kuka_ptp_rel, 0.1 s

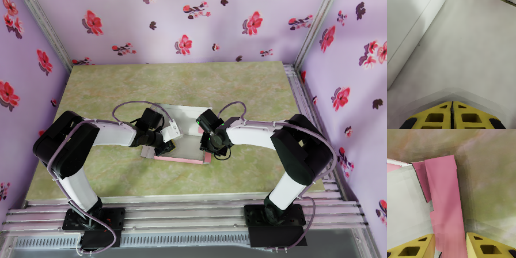R joints 40 93 49 -27 3 57, 256 -99 29, 27 17 -95, -25 -94 -24, 25. L joints -34 101 45 -3 20 31, 283 46 15, 22 -55 -81, -94 -35 -2, 0. Camera -181 -34 848, 54 0 -84, -2 -100 -1

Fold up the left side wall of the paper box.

R: GRIP(20.1)
